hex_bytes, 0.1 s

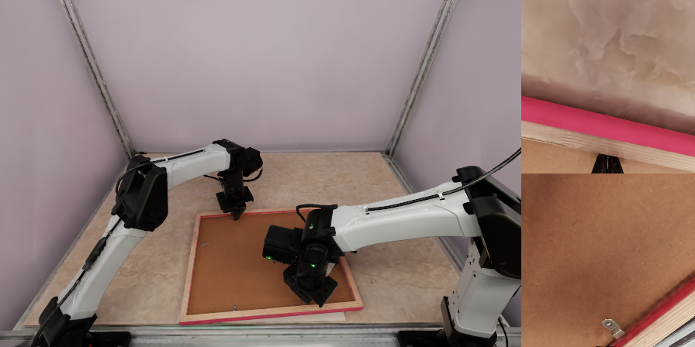R 103 607 271, 0 100 -1, 72 -1 -70, 0. L -84 621 536, -1 100 -3, 93 2 37, 0. Camera 649, 0 64 77, 100 1 0

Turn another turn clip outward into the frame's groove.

803805806800800800FFF8028047C1800800800FFF
